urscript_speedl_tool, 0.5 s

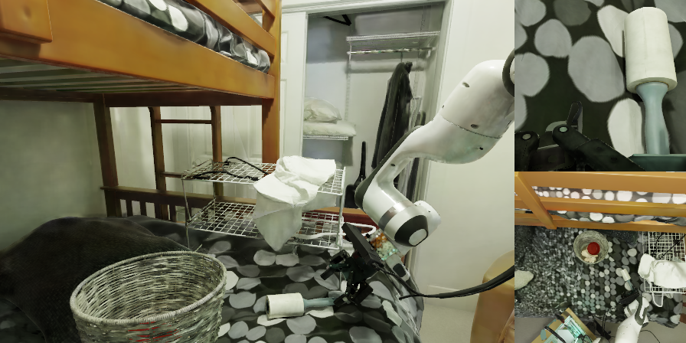R 197 492 687, -72 69 2, -17 -21 96, 88. Camera 596, 0 22 98, 100 0 0

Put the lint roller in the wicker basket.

speedl(in_tool([-0.011, 0.048, 0.052, -0.03, 0.00, -0.03]), a=5)
rq_move(124)
